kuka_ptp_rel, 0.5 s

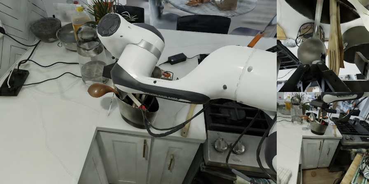R joints -11 18 29 -83 -42 106 83, 710 37 252, 28 -46 -84, 84 54 -1, 51. Camera 177 388 791, 57 -38 -73, -55 -84 0

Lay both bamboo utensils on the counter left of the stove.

PTP_REL {A1 -0.26, A2 0.66, A3 -0.58, A4 -0.86, A5 -0.44, A6 1.61, A7 0.34}
GRIP(52.3)
